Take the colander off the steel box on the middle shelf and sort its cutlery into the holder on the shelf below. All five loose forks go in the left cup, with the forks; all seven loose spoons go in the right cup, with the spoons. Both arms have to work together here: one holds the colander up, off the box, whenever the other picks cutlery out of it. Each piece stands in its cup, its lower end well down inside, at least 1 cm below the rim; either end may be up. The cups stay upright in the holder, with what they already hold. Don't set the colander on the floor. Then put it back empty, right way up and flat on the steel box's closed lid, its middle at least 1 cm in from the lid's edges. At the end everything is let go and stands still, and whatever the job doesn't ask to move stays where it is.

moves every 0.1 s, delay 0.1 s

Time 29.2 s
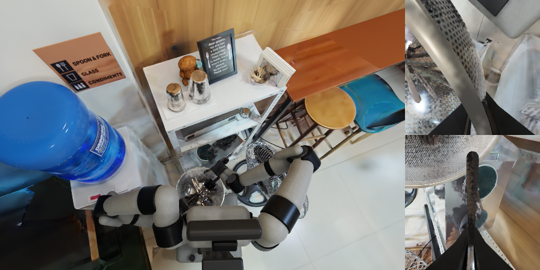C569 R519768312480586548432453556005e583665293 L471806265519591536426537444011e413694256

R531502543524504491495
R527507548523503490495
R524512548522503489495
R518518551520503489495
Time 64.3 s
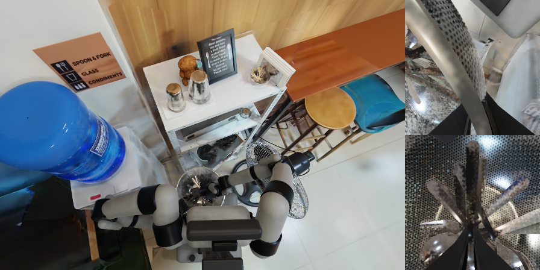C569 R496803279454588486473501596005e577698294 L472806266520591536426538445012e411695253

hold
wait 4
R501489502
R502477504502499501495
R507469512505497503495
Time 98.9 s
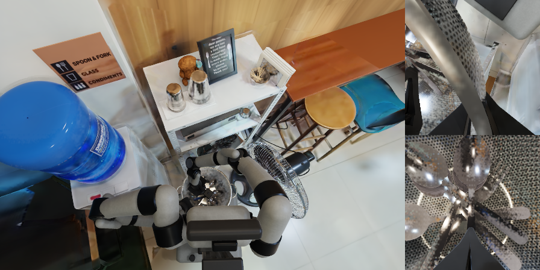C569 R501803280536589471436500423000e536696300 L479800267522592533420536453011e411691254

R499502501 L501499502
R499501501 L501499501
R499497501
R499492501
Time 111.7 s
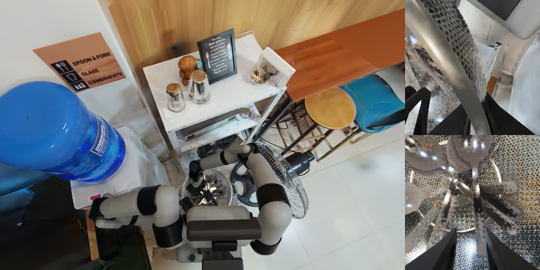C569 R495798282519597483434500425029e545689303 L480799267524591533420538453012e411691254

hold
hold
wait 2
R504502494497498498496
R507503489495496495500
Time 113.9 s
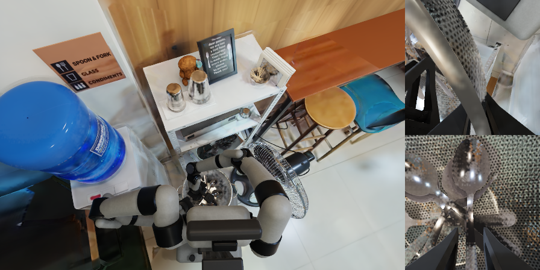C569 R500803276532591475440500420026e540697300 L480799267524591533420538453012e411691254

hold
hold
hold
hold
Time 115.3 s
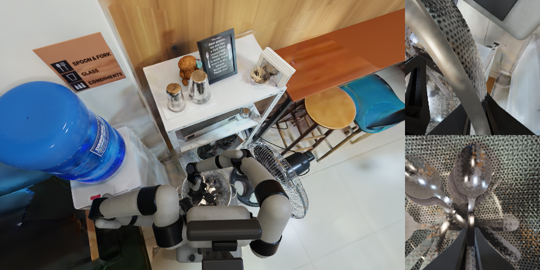C569 R500804275533591475441499419008e540698300 L479800267523592532420537453012e411691254

R500491500 L503499501
R499486500 L503499501
R500482500
R501488502 L497501499
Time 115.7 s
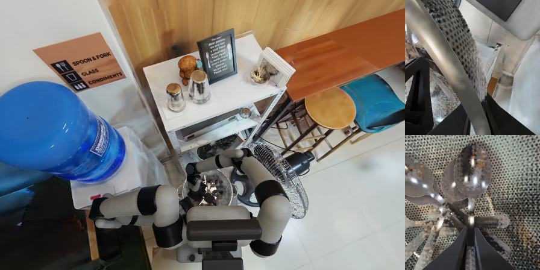C569 R500801274533591475441499419008e540696301 L480799267524591533420538453012e411691254

R501495503 L496502498
R501498501 L496502498
R500498501 L496502498
R500498501 L497502498
R500498500 L498501498
R500498501 L498501499
hold
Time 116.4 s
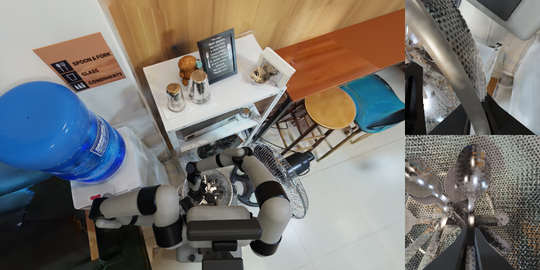C569 R500800275533591475441500419008e541694301 L480799268524591533420538453012e411691254

hold
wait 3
R502488502501502500492
R504476505501505499492
R509472516503511497493
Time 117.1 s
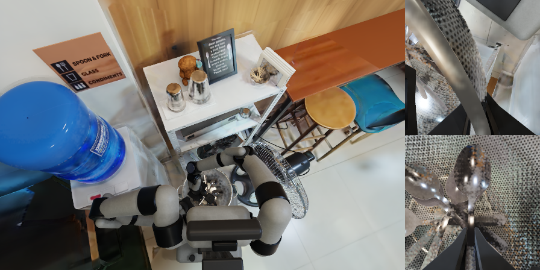C569 R500796274533591474439499420008e543691302 L480799267524591533420538453012e411691254

R515473523505515496492
R520475527506519495492
R521477529506521495492
R522479532507524495493 L499501499
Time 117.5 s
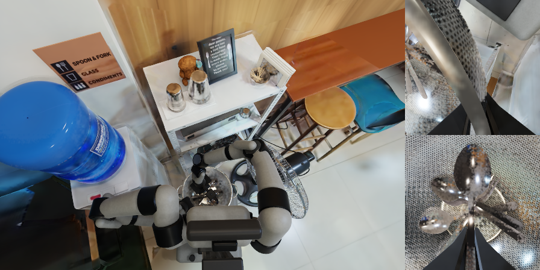C569 R505785282531591472423507437008e551679304 L480799267524591533420538453012e411691254

R524480532508526495492 L497502499500499501490
R524482533509526496492 L496503499500498500490
R523483532510526497492 L495504499
R522485531511525498492 L494505500501497500490
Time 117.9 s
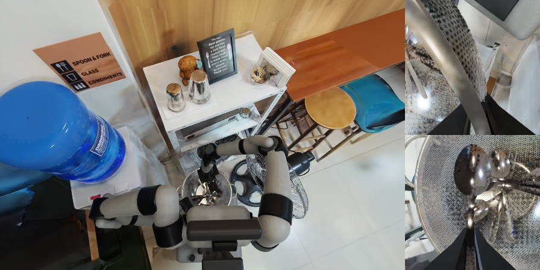C569 R513777295526592472406517470008e562668303 L479800267523592533420537453012e411692254

R521487530511525499492 L493505501501496500490
R520489528512525501492e528484486 L494504501501496499490
R520490527514524502492 L494504500501497499490
R519493527516522503492 L493505500501497500490
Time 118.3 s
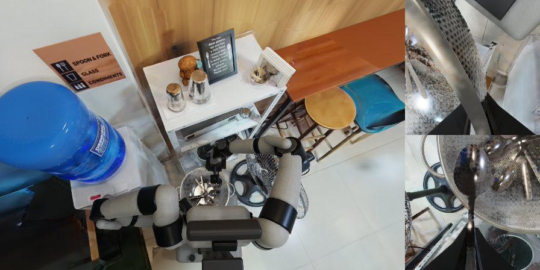C569 R522772308517597482403519513008e573659298 L476803266522592534422537449012e411693253

R519494527517521503493 L492506500501496500490
R519497523518520504492 L494505501502496499490
R519499522519518504492 L495504501501497499490
R517500522521516504492 L496503500
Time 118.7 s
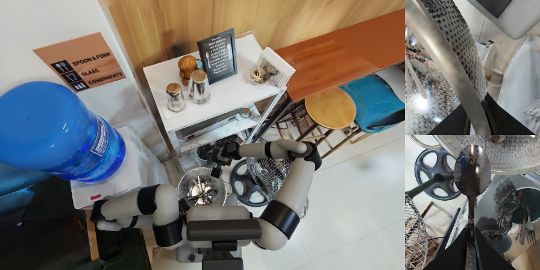C569 R527769318509600500409508542008e580655293 L474805265520592535424537446012e411694252

R516501522522515504492 L496502501501498500490
R514504520523513504493 L498501501
R513506520524511503493 L500500502
R512510515523510502492 L500499502
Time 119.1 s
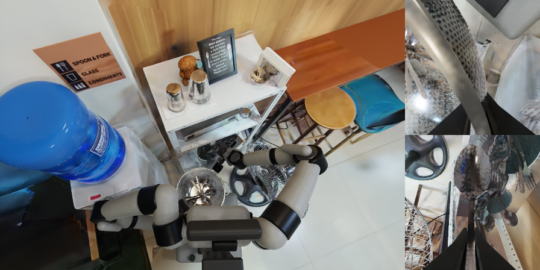C569 R533768330507594533421485560008e584657291 L472806265519592535425536444012e411695251

R510511516524509502493 L500499503
R507513517524506500493 L500499503
R507516519524505497493 L500500503
R508517523525504493492
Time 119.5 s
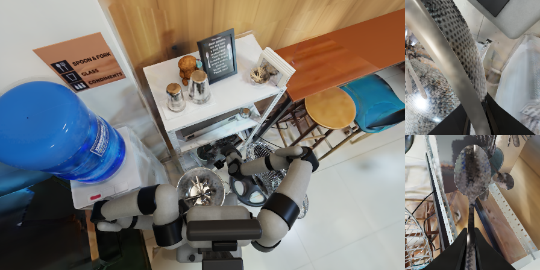C569 R539771339513577563431462561008e583670294 L472806265519592535426537445012e411695251

R505518523524503491492
R501520528522499488492
R499521533520496485493
R495520538511489482493
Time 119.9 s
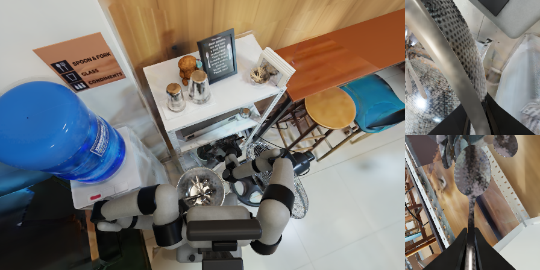C569 R546778355528544585425455548008e571689298 L472806265519591536426537445012e411695251

R489520540502484481493
R486515538493482483492e486497504
R485510534488481485493e497488504
R488512526487482487493
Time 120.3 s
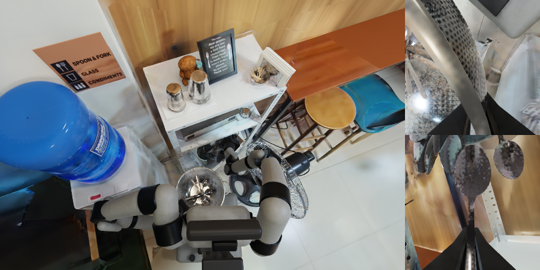C569 R541786366518544588409475532008e563694300 L472806265519591536426537445012e411695251

R494510528489484488493
R486516522491484490493
R476521518494483492493e492515499
R475525510498486495493e493526495
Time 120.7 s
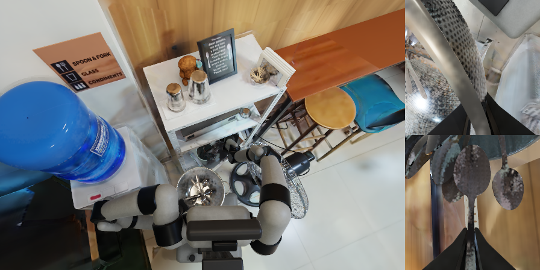C569 R539791377509555583401495514008e561692301 L472806265519591536426537445012e411695251

R483534499498490497493
R487531495499493498493
R485522496502494500492
R484511498502495501527
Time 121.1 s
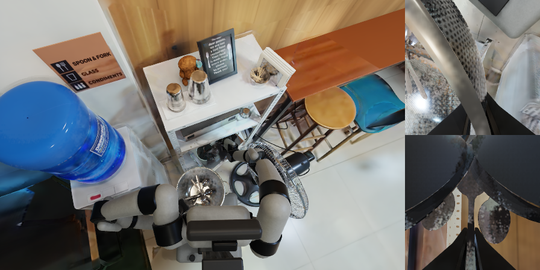C569 R535801379503555583400501503008e558701299 L472806265519591536426537445012e411695251

R489506497500497501527
R493501499500498500521e505503499
R494500500e505503499
R498504496
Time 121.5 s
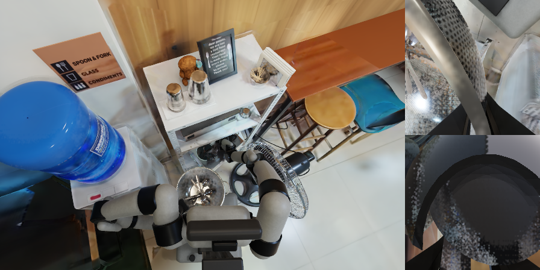C569 R531801380500553585400499500032e556704298 L472806265519591536426537445012e411695251

R502507494
R498502499
hold
hold
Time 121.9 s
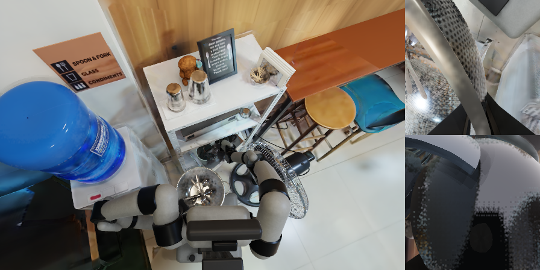C569 R531803379500554584400500500032e557704297 L472806265519591536426537445012e411695251

hold
hold
hold
hold
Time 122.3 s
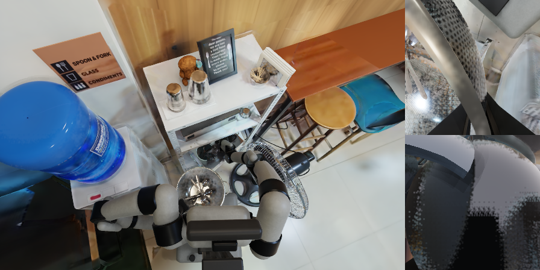C569 R531803379499554584400500499032e557704297 L472806265519591536426537445012e411695251

R501497497498499498500
R501494493495498496500
R501489488491497494500
R503483489490497492500
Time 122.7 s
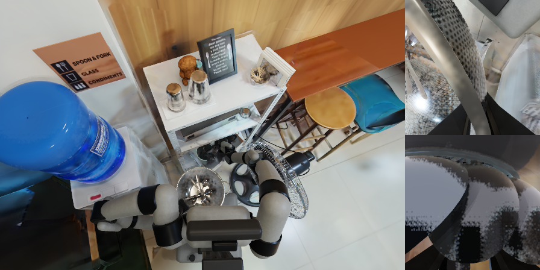C569 R529803374499560580400503496032e559700298 L472806265519591536426537445012e411695251

R503481477487498491500
R500481465484498491500e523459504
R495480455482498493500e525460500
R497479452482500495500
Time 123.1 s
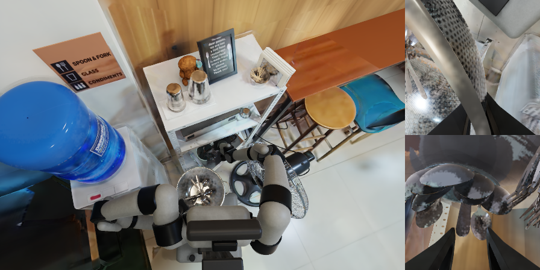C569 R528798360503576565401513490032e565686301 L472806265519591536426537445012e411695251

R493480449481501496523 L501499500500501500490
R489481447480501496523 L503499501500502500490
R484482446478500497513 L506498501500504499490
R481482448478500498500e507484497 L507498504500506500490
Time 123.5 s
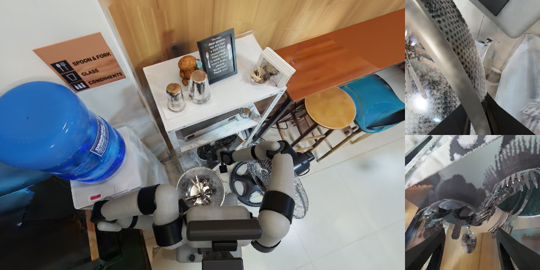C569 R525792337509591539403516485054e569673301 L472806266519591536425537445012e411694252

R478482451478499497500e503490499 L510497505500508500490
R479485448475499497500 L512497504499509500490
R476487450475497497500 L512497504500509500490
R471487455476496499500 L512497505500508500490
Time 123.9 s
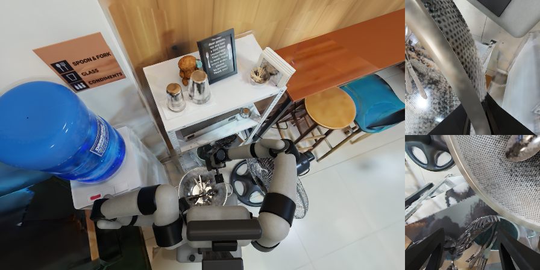C569 R517785312514599501404514477055e569670301 L475805268522591534420537453012e411693253

R472493457477495499500 L511497504500508499490
R478499461478495499500 L510497503500507500490
R480506461480495500500 L508498502500505500490
R481509466483496501500 L507499500499504500490
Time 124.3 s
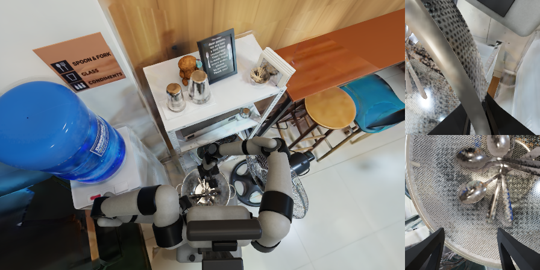C569 R509783299517596476406508468055e563674303 L477804270525591533417537458012e411692255

R487512472486496502500 L505499499499503500490
R490514476489497502500 L504499500
R493508486494499501500 L504499499
R495502494 L504499498
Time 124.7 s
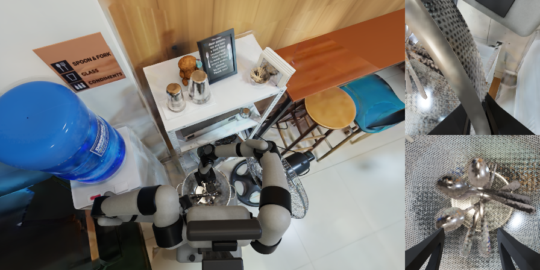C569 R506788289517590460407501463055e559683304 L478804270525591532417537459012e412692255

R497499498 L504499498
R498499500 L503499499
R497498500 L503499500
R497498500 L502499500
